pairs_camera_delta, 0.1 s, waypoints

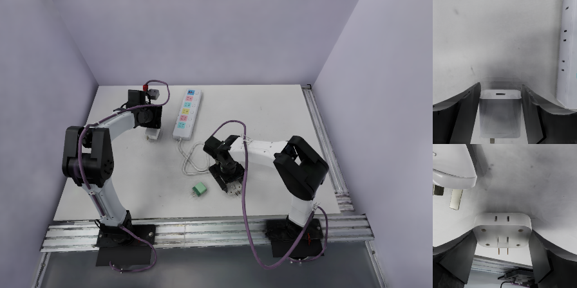R 63 165 880, 0 51 86, 85 -46 27, 65. L -284 -97 981, 10 -16 98, 99 16 -7, 54. Camera 857, 2 -51 -86

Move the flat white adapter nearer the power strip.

R: position x=-3 y=+0 z=+1 rotation rx=+0.2 ry=-0.5 rz=+0.5 grip=-41 | L: position x=+0 y=+21 z=+14 rotation rx=-3.2 ry=+0.3 rz=+0.4 grip=-40
